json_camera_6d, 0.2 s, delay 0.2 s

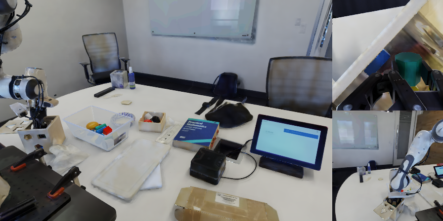R -634 134 1046, -11 95 29, -72 -28 64, 38. Camera 642, -3 -89 -45
{"arm": {"position": [-0.634, 0.134, 1.046], "rotation": [-0.686, 0.134, -0.715, -0.719, -0.275, 0.638], "gripper": 0.038}}

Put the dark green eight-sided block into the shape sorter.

{"arm": {"position": [-0.634, 0.133, 1.043], "rotation": [-0.687, 0.132, -0.714, -0.718, -0.275, 0.640], "gripper": 0.000}}
